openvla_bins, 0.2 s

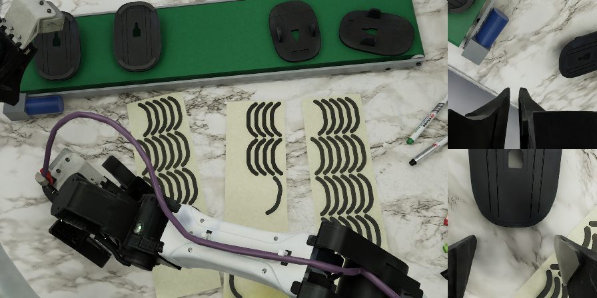R -181 109 867, -48 -10 87, 59 -77 24, 87. L -325 -88 822, 28 22 94, 67 66 -35, 12. Camera 852, -9 -38 -92

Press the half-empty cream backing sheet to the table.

128 128 128 128 128 128 255 128 128 128 128 128 128 37
